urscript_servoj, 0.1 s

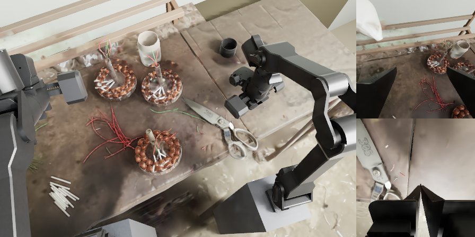R joints -3 98 63 -57 0 -21, 284 -261 47, -3 1 -100, 32 -95 -2, 0. L joints 1 70 74 -43 0 1, 357 258 287, 78 1 -63, 0 -100 -1, 86. Camera -15 56 763, 41 -11 -91, -28 -96 0
servoj([-0.0453, 1.7066, 1.1035, -0.9947, -0.0080, -0.3722]) # right
rq_move(255) # right
servoj([0.0217, 1.2266, 1.2924, -0.7498, 0.0031, 0.0242]) # left
rq_move(1) # left

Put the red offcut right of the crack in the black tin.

servoj([-0.0609, 1.7809, 1.2948, -1.0767, -0.0202, -0.3561]) # right
